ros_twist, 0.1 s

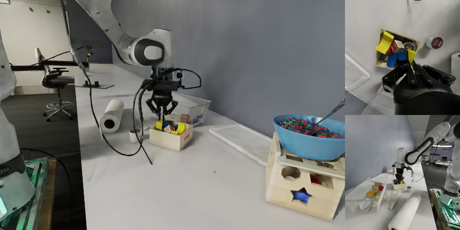R 520 87 77, 0 0 -100, -83 56 0, 13. Camera 213 -620 362, 43 85 -32, 90 -44 4

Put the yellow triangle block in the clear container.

twist: {linear: {x: 0.007, y: 0.008, z: 0.076}, angular: {x: 0.00, y: 0.00, z: 0.00}}
gripper: {position: 0.000}
